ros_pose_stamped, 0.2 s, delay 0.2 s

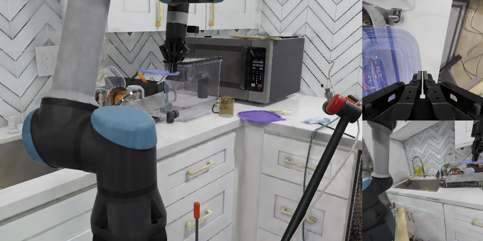R 623 -186 249, -5 11 -99, -72 -70 -4, 2. Camera -628 5 410, 95 -17 -27, -17 -98 0
pose: {position: {x: 0.6234, y: -0.1862, z: 0.2491}, orientation: {x: -0.920, y: 0.387, z: 0.042, w: 0.039}}
gripper: {position: 0.0023}

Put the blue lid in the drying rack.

pose: {position: {x: 0.6455, y: -0.1440, z: 0.2356}, orientation: {x: -0.921, y: 0.385, z: 0.041, w: 0.040}}
gripper: {position: 0.0001}
